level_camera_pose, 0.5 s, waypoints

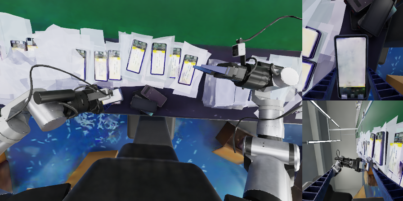R 175 506 10, -96 0 27, 0 100 -1, 89. L -214 628 -136, 42 90 -7, 27 -20 -94, 64. Camera 716, -1 97 -23, 100 1 0
R544626253404500527500600499089 L446657216542590493527480406064

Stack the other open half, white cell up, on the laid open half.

R544626253404500527500600499090 L439668208526596504512501401052
